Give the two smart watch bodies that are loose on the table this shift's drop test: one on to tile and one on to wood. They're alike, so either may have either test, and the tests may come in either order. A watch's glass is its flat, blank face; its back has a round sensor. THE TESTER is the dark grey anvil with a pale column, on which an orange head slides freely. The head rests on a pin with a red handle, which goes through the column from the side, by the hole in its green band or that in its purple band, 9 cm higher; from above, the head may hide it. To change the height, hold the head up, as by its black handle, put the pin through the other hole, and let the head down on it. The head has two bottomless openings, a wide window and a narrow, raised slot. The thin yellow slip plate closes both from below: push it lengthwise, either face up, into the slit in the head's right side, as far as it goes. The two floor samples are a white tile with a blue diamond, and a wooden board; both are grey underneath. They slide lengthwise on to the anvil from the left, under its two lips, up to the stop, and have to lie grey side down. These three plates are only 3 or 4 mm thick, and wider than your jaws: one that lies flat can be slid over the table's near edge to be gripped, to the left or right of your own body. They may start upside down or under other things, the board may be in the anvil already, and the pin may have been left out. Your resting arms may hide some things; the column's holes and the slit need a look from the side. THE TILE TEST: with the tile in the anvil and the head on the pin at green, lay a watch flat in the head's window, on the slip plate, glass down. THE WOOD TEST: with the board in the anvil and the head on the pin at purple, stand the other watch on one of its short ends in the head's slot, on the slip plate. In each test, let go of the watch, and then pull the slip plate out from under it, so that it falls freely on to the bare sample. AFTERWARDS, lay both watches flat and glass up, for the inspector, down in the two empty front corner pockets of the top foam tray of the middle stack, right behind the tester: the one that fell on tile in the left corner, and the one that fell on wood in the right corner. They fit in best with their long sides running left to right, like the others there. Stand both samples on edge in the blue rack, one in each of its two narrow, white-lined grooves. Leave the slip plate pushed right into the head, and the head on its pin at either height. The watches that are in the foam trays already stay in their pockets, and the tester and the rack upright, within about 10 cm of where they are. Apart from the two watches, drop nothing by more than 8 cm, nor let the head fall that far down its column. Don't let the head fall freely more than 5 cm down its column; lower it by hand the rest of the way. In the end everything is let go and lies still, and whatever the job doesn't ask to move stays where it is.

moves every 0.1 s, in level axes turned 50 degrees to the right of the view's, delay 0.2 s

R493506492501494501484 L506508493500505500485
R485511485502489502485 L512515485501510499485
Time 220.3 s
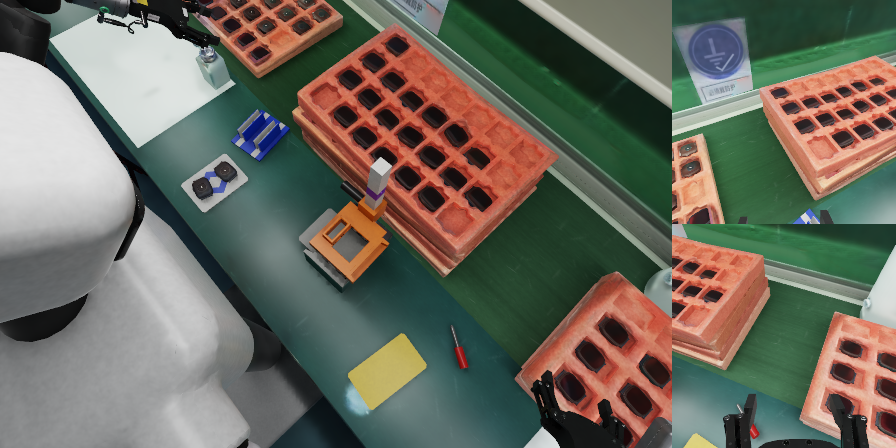C558 R618578317469560574592500538071e615582203 L405577310530559575593500462071e409579194

R477521473503483504490 L518527474501517498489
R470527465505477506500e491491466 L523535466501521498500e505482466
R468532461504475507500e498478462 L525541462501523497500e502476466
R468537458503475505500 L526544459499524498500
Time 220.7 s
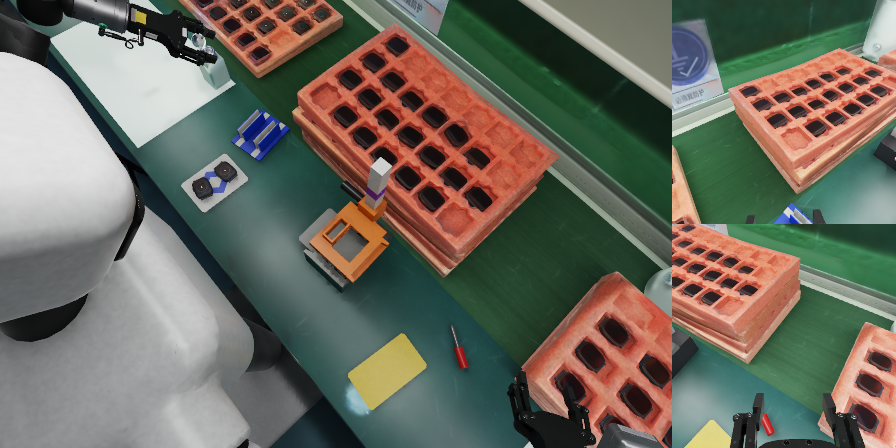C558 R607583308448552568579499561056e614580197 L413585302548555568581501441056e411577188

R468534460502476504500 L526541462499523498500
R471531462502478504500e521458483 L524537466500521498500e484465488
R479524472501483503500e520464492 L517529474499515499500e484469493
R486520479498489502500 L511522480498510499500
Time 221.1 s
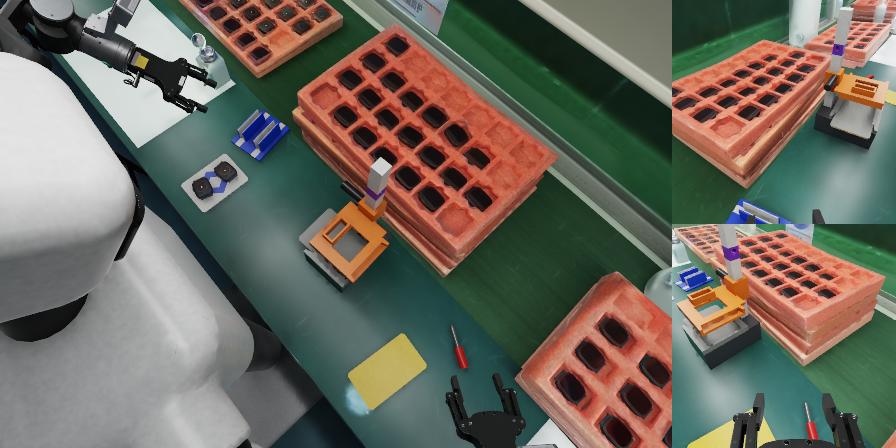C558 R594594293424543549553497585056e616571187 L424600288569552550557502418056e410568179

R493510490499495501500 L506510490499505499500
R498503497e504494500 L502504497e496494501
Re504494500 Le496494500
hold
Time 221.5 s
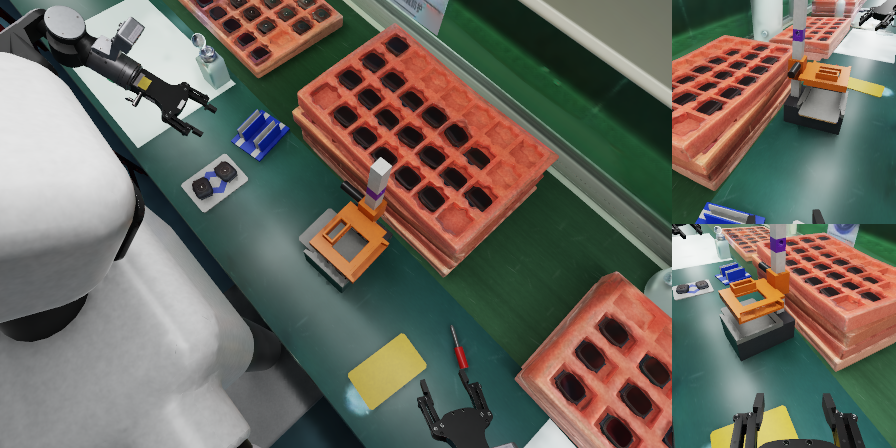C558 R590599288419542541545499589056e620564186 L427605283574552543550501413056e407562178

hold
hold
hold
R503511506499500499482 L512503504502500494479
R506522511499499499482 L525505509503499488479
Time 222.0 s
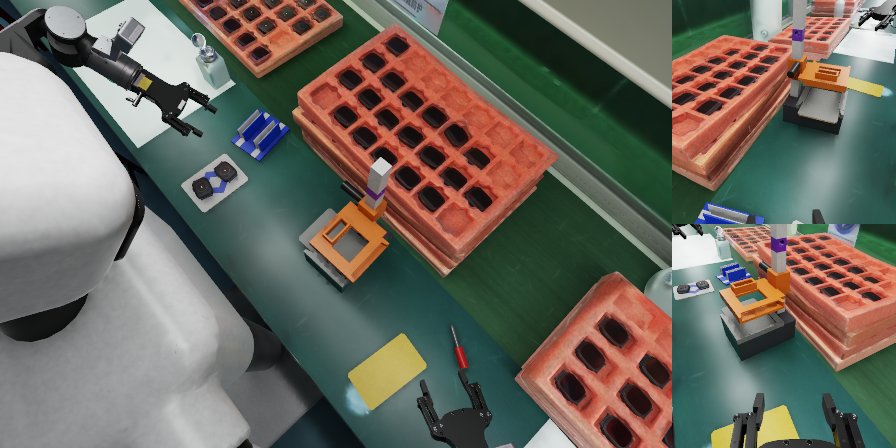C558 R591599288419542541545499589056e621562187 L427605283574553542550500413056e406562178

R510537519499499498488e522489528 L542509515504498481486e496505509
R514547525498499497500e527486538 L553510520505499477500e494508515
R515554525496498496500 L559511520502504485500
R516554527497499496500 L559504525502507493500
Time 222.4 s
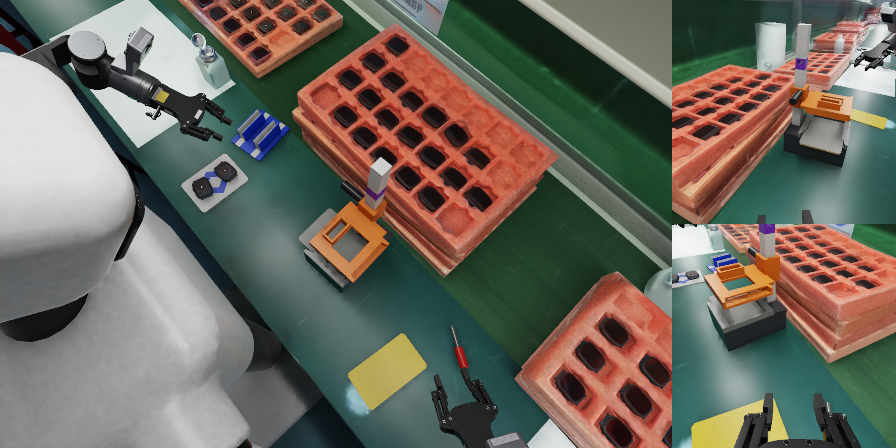C558 R594613295420545540544499590038e626562196 L442608289583530547551494414035e405565183

R516550528498499496500 L560495528502512501500e482508542
R515546528499499496500e504512547 L560493529501514506500e479505550
R510532523e501510536 L559489529502516511500
R508521517500500498500 L559487530502517512500
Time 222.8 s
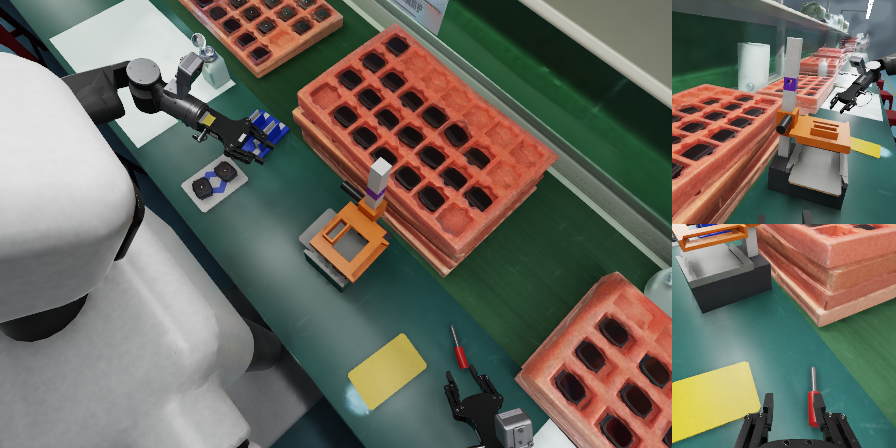C558 R600634305422550537543500590038e631563212 L465609299589529536539493408035e401570198

R503509509 L557485532502517513500
R500502504 L556484532502516513500
Re504492505 L546487526503511508500
Re505490505 L537492519503507504500
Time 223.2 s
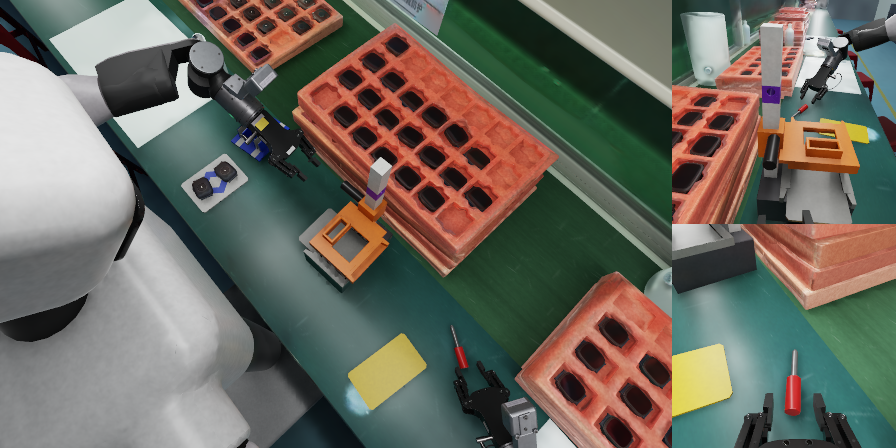C558 R603639309423551538543499590038e631566220 L487607310587547515519497402035e400575221

R500501498 L528503510501504502500
L525506506
L520509503e507504511
L518509502e506503509
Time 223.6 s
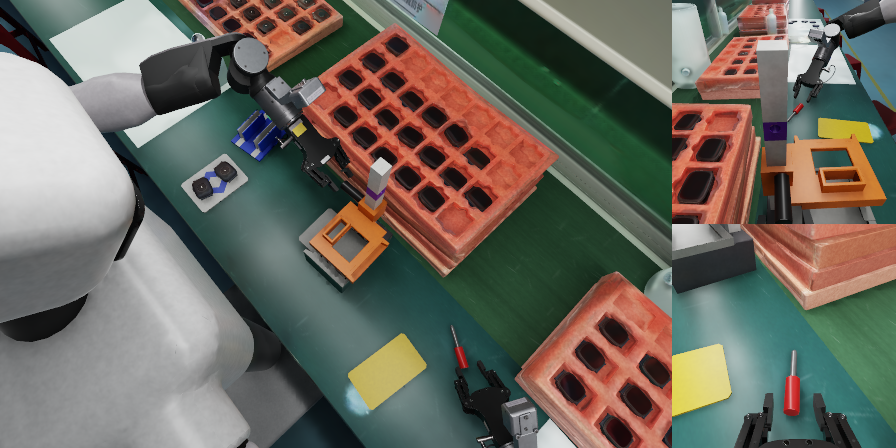C558 R603639309423551538543499590038e632564221 L500607315586550511512501401035e405580235

Re504492505 L510506501500500501465
Re504492505 L505501501500500500465
L501499501500500500478
L501499500500500500483
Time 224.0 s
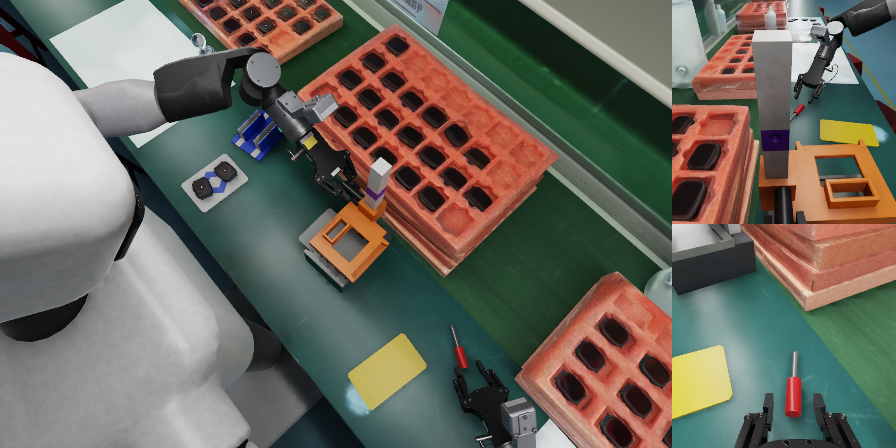C558 R602640309423551537543499590038e632563221 L504610316586550511512500401018e407581237

L501499500501500500483
L501498500501500500483
L501498500
hold
hold
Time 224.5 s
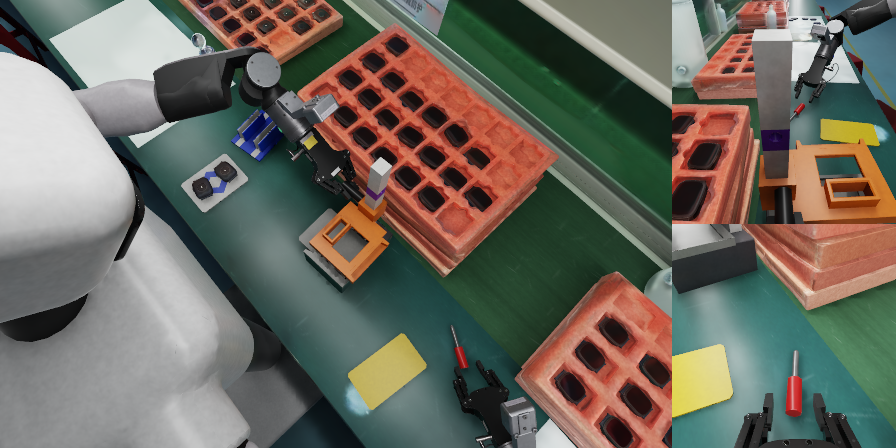C558 R602639309423551537543499590038e632562221 L504610316586550511512501401018e407581237

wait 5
R496510503500503500500 L501488500
R493520507500507500500 L501478500
R491521504499505500500 L501468500
R492517502499502501500 L501466501
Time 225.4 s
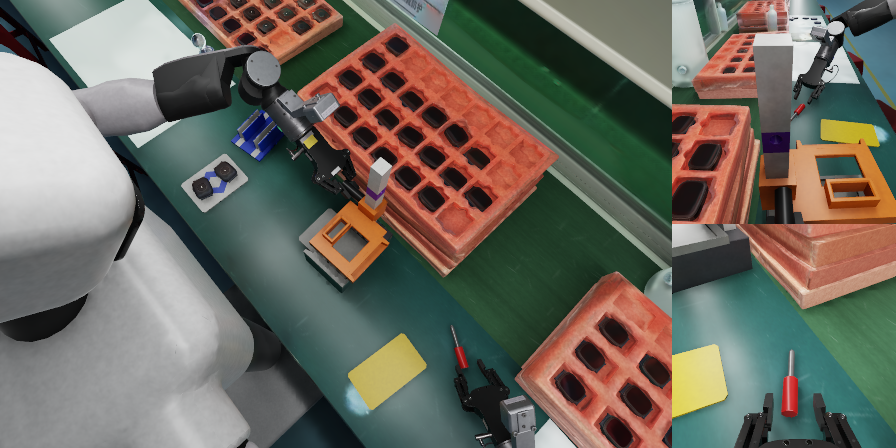C558 R602643311425551541547498588038e632564221 L504607316586551511513500401018e407581238

R497509502500501500462 L501465501
R499504500500501500462 L501464501
R500501499500500500475 L501463501
R500501499500500500484 L501464501
